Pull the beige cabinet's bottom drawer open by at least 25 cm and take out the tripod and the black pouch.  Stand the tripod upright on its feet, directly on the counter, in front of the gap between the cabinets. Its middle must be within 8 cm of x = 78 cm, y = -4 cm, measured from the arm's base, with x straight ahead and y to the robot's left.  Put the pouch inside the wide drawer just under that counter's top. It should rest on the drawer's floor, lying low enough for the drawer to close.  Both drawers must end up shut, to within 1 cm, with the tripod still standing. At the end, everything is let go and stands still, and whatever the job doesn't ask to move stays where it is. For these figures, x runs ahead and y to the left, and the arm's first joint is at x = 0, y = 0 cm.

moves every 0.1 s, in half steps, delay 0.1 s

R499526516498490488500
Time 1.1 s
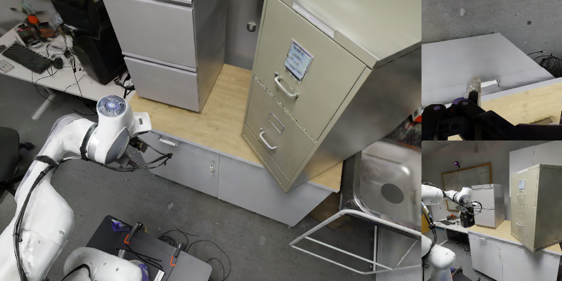C557 R424703376482594528413471541079e409645242

R499550532496482475500
R497584554493470458500
R496608570491462448500
R495620580489456443492
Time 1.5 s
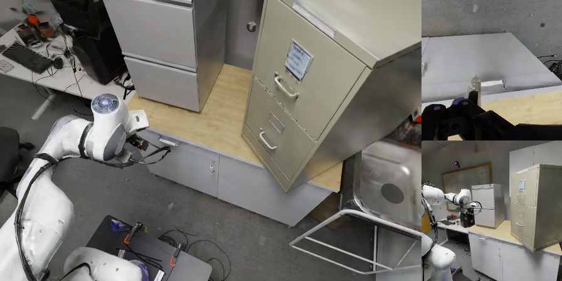C557 R424712381495597524406487532079e409643248

R496624583490452441492
R498622583492452442488
R500620583492452442495
R503616580493456444490
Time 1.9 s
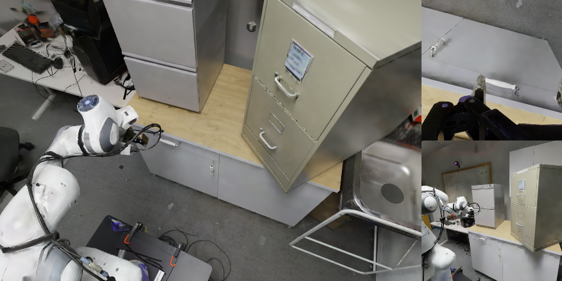C557 R423730392520596520402519508066e411641263

R501612579495458446495
R499606577496460451490
R497600577496462453495
R497596579497462455489
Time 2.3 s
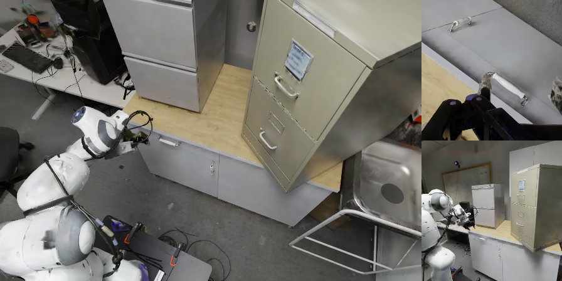C557 R423747401543587523413547485057e413642280

R495594580499464457493
R494598582499462457489
R493600580497462455494
R492606582498462451491
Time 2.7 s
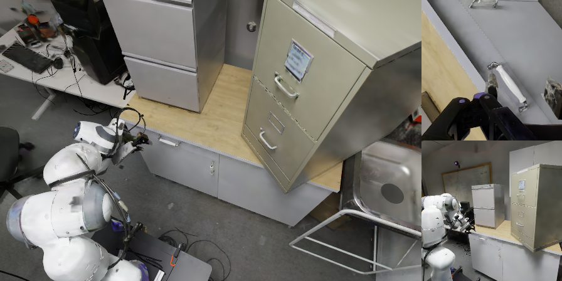C557 R423762410556576533432565467044e417646297

R490610583499460447500
R490612585501458447500
R492614584501458447500
R495600576501464456500
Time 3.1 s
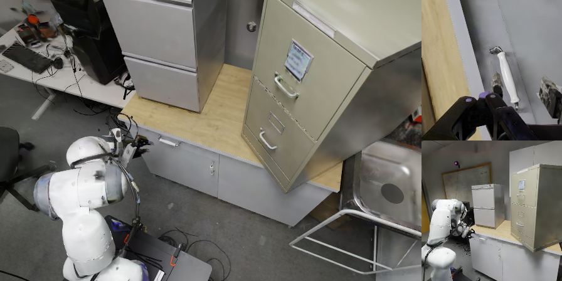C557 R422778420566560546461579453040e418656314

R497584566504470462500
R498548550504482474500
R498518536505492485500
R498496526505496493500
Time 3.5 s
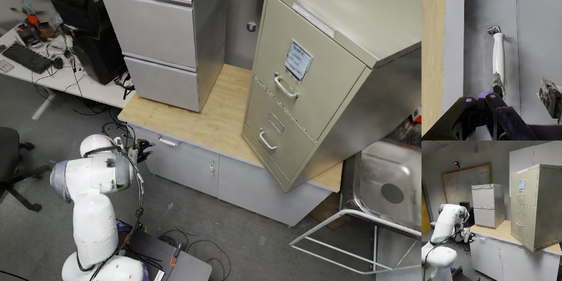C557 R421790426567550554479583448040e417665326

R501486520507498497500
R503484517505498497500
R504488513
R503490509
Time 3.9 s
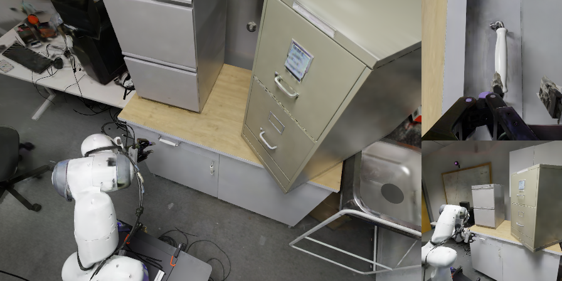C557 R421789428567549555480584449040e416666327

R499492504
R500496502
hold
hold
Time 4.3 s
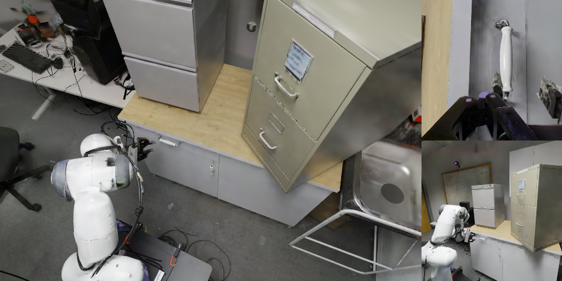C557 R421788428568548556481584450040e416666327

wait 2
R524510514
R546522528
R568538544
R576554555
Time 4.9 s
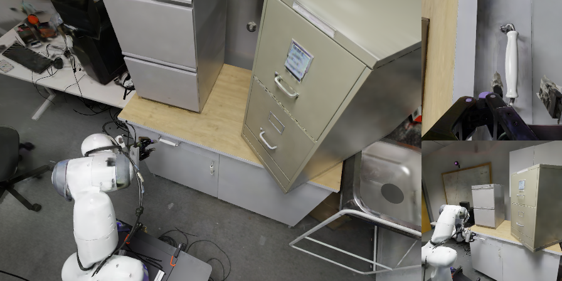C557 R427788431569546556483586451040e417668328

R574564557497500506500
R567566558497500508500
R551560549497500508500
R535552542497500506500
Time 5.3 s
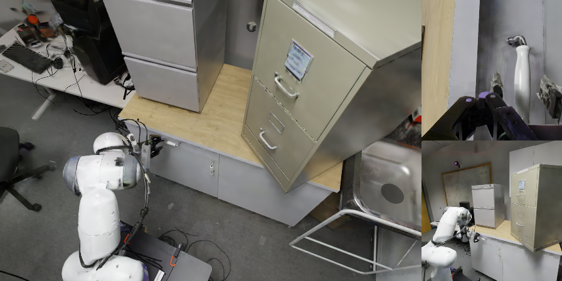C557 R438794438569546556483586451040e420672332

R517542529497500506460
R507532521497498506460
R500526514497498506462
R498522510497498506470
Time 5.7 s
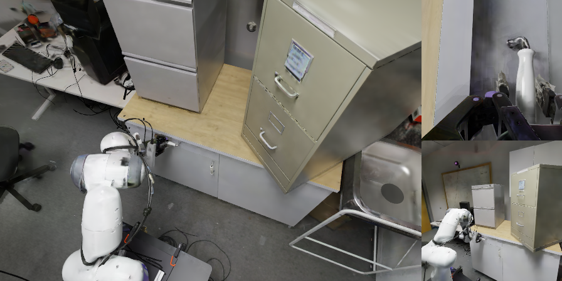C557 R441797441569546556483586452021e422676334

R499516508497498506478
R500508512499498506487
R489508480499498506487
R478508450499498506487
R463508407
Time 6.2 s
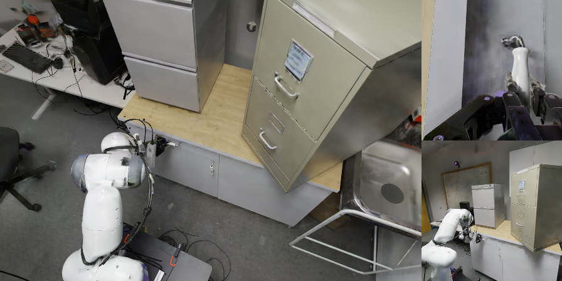C557 R441798440569546556482586451013e422676334

R448508365
R435508331
R428508311
R426508303495500503490
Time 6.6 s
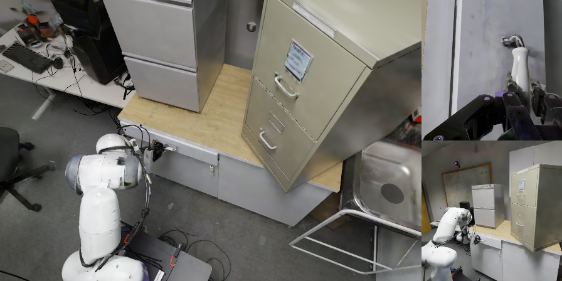C557 R436798427568545557482586453013e419671331

R424508301493500503490
R424508301493500503490
R426508303493500503490
R431508320493500503490
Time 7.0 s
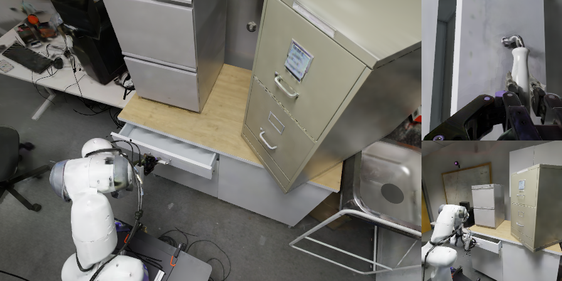C557 R427798403569545557482586453013e414663324

R436508335493500505490
R444508361493500505490
R453508381493500505490
R464508413493500505490
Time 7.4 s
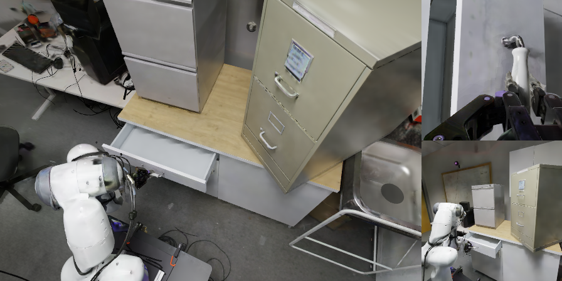C557 R422798389569545557482586453013e411660320

R472506436493500503490
R477506454495500503490
R482506462495500503490
R482506462495500503490
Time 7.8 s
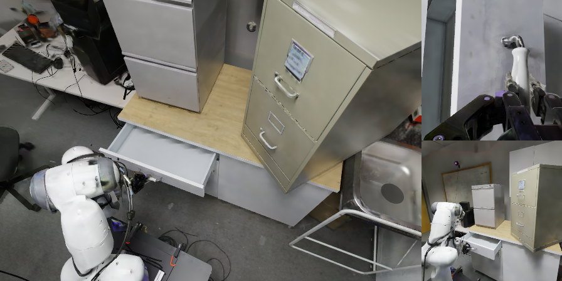C557 R421798385569546557482586453013e409659318

R482506462495500503490
R483506467495500503490
R485506471
R486506477
